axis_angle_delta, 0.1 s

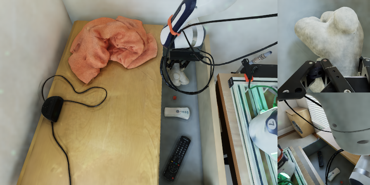R 298 -382 -160, 1 28 -96, 100 0 1, 44. Camera 468 188 671, 3 -46 -89, -100 -5 0

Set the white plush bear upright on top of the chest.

position: -1.0 1.0 9.6; rotation: -0.98 0.14 -0.11 5.0; gripper: 0.4
